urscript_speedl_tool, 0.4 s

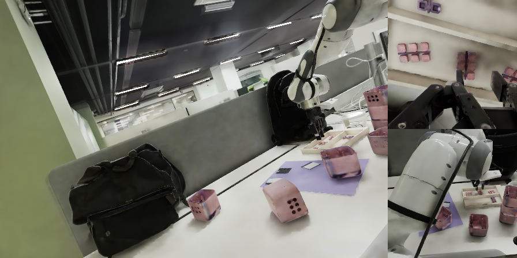R 583 351 1008, -3 100 0, -78 -2 -62, 36. Camera 399, -3 7 100, 93 36 0

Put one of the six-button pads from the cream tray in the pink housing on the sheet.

speedl(in_tool([0.000, 0.000, -0.001, 0.00, 0.00, 0.01]), a=5)
rq_move(145)
